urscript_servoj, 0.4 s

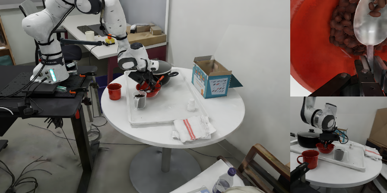R joints -19 49 18 -124 -13 188 -33, 592 66 36, 30 23 -93, -61 79 0, 12. Camera 570 -1215 767, -2 85 -53, 100 3 1
servoj([-0.3311, 0.8627, 0.3088, -2.1566, -0.2279, 3.2746, -0.5784])
rq_move(221)

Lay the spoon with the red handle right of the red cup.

servoj([-0.1236, 0.5775, 0.1526, -2.2638, -0.0558, 3.0692, -0.3078])
rq_move(255)
